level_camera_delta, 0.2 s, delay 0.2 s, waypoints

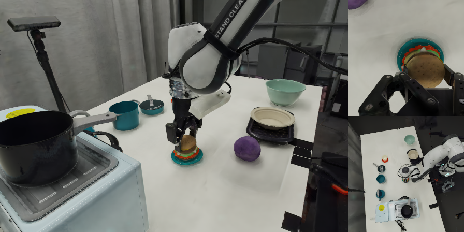R 21 394 566, 0 100 0, -69 0 -73, 64. Camera 441, -2 46 89, 100 4 0

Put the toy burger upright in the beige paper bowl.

R537459520500520499459
